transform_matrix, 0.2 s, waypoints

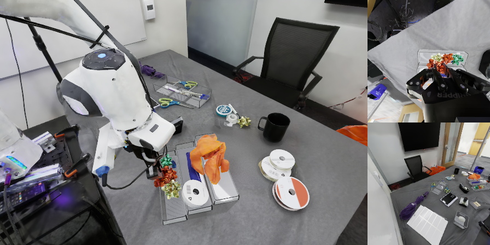R 363 -414 146, 12 -7 -99, 42 91 -1, 26. Camera 262 -714 603, 41 62 -67, 81 -59 -5
matrix: -0.900 0.419 0.117 0.363 0.413 0.908 -0.069 -0.414 -0.135 -0.013 -0.991 0.146; gripper: 0.026

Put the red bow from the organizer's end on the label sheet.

matrix: -0.897 0.425 0.120 0.364 0.421 0.905 -0.053 -0.364 -0.131 0.002 -0.991 0.160; gripper: 0.000
